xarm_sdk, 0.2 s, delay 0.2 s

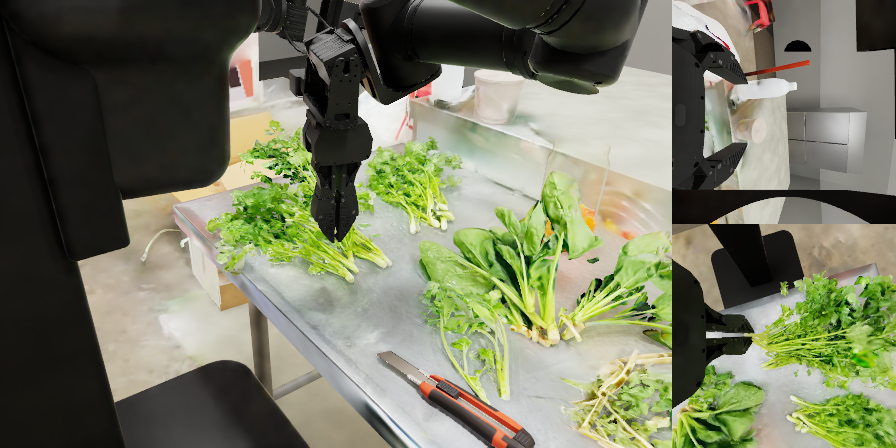R 195 -17 92, 0 5 -100, 97 -24 -1, 6. L 569 283 291, 96 -13 -27, -13 -99 0, 108. Camera -194 -614 496, 48 73 -48, 84 -55 0
right.set_servo_cartesian([195.4, -16.8, 91.6, -179.2, -2.8, 76.0])
right.set_gripper_position(48)
left.set_servo_cartesian([569.4, 283.4, 291.0, -179.5, -74.6, -8.2])
left.set_gripper_position(850)

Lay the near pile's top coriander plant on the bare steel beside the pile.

right.set_servo_cartesian([198.2, -18.2, 101.7, -180.2, -3.8, 72.2])
right.set_gripper_position(13)
left.set_servo_cartesian([569.4, 283.4, 290.9, -179.3, -74.6, -8.5])
